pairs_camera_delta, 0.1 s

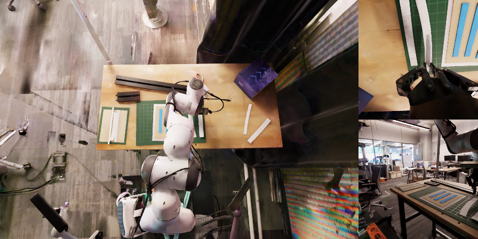R 84 -87 1308, -2 25 97, -100 -8 0, 13. Camera 1308, 0 -24 -97

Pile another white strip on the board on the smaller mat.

position x=-39 y=+21 z=-10 rotation rx=+0.5 ry=+1.3 rz=+0.8 grip=-13
